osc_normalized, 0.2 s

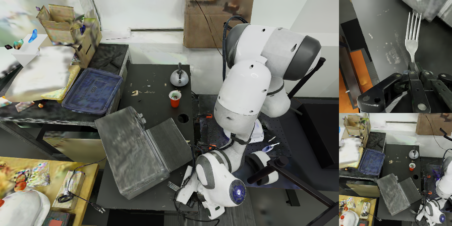R 295 347 76, 37 -14 -92, -35 -94 0, 6. Camera 369 496 950, 2 -56 -83, -100 -3 0

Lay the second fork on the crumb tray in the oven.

[-0.055, -0.029, 0.031, 0.038, -0.034, -0.340, 1.00]
